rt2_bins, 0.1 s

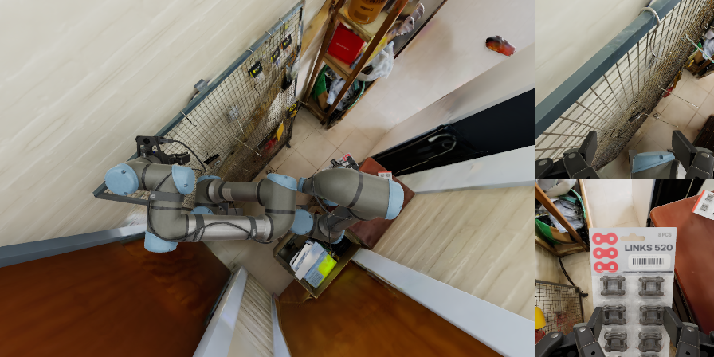R 308 -505 369, 31 -31 -90, -81 -58 -8, 72. L 259 285 811, 47 0 -88, 0 -100 0, 88. Camera 64 -77 1578, 14 0 -99, 3 -100 0

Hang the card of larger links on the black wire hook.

0 138 134 133 122 119 151 125 128 128 128 128 128 128 0
